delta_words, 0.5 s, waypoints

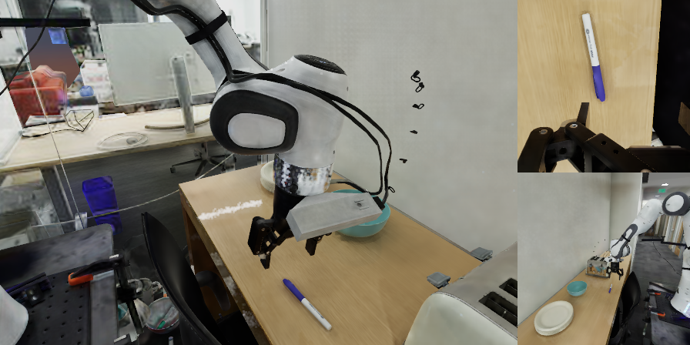R 48 392 420, -7 100 6, -92 -4 -39, 89. Camera 514, -1 46 89, 100 1 0

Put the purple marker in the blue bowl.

R right 51 down 24 near 5 tipaway 4 ccw 10 tipright 1
